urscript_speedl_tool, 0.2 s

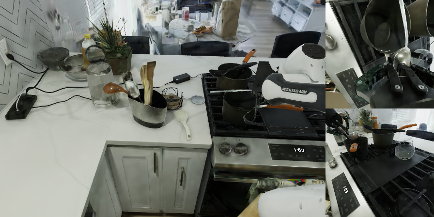R 458 566 741, 4 88 48, 34 -46 82, 8. Camera 762, 0 64 77, 100 0 0

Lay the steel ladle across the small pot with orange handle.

speedl(in_tool([0.000, 0.000, 0.000, 0.00, 0.00, 0.00]), a=5)
rq_move(254)
